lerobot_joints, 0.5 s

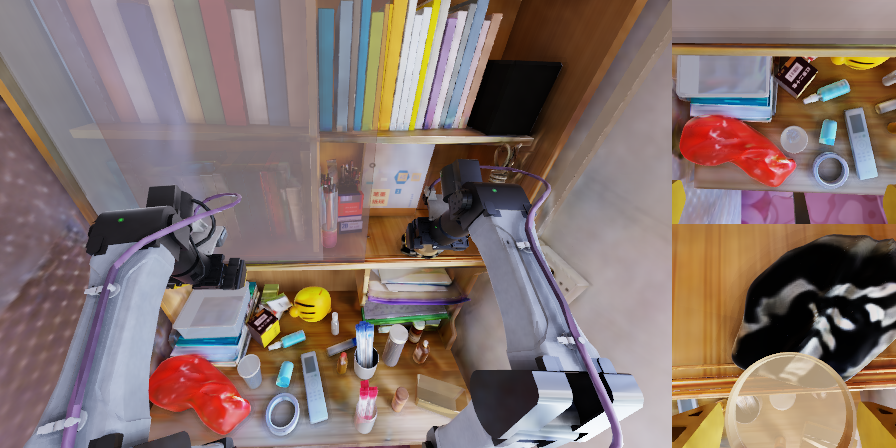R joints -4 88 111 -76 0 -1, 356 -233 512, 60 -3 -80, -5 -100 1, 61. L joints 13 77 97 -82 5 12, 276 257 475, 47 2 -88, 0 -100 -2, 93. Camera -83 21 872, 82 -5 -57, -4 -100 3
{"right_j1.pos": -4.0, "right_j2.pos": 88.3, "right_j3.pos": 111.4, "right_j4.pos": -76.4, "right_j5.pos": -0.3, "right_j6.pos": -1.2, "right_grip.pos": 66, "left_j1.pos": 13.0, "left_j2.pos": 76.7, "left_j3.pos": 97.0, "left_j4.pos": -82.5, "left_j5.pos": 5.2, "left_j6.pos": 12.1, "left_grip.pos": 100}

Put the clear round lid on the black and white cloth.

{"right_j1.pos": -11.5, "right_j2.pos": 98.9, "right_j3.pos": 120.4, "right_j4.pos": -68.8, "right_j5.pos": -11.1, "right_j6.pos": -11.8, "right_grip.pos": 55, "left_j1.pos": 13.0, "left_j2.pos": 76.7, "left_j3.pos": 97.0, "left_j4.pos": -82.5, "left_j5.pos": 5.2, "left_j6.pos": 12.1, "left_grip.pos": 100}
